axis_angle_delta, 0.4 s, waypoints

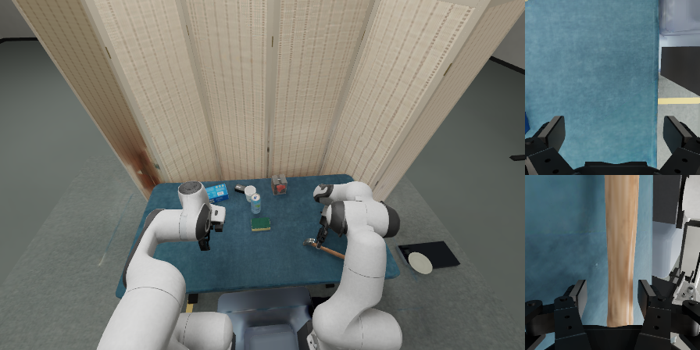R 397 -283 37, -72 43 -54, -54 13 83, 46. L 328 243 297, -2 0 -100, -100 2 2, 85. Camera -87 42 1128, 68 -3 -73, -4 -100 1

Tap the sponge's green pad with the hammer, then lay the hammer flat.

right position: -0.7 0.3 0.5; rotation: -0.24 -0.95 0.21 1.9; gripper: 4.6
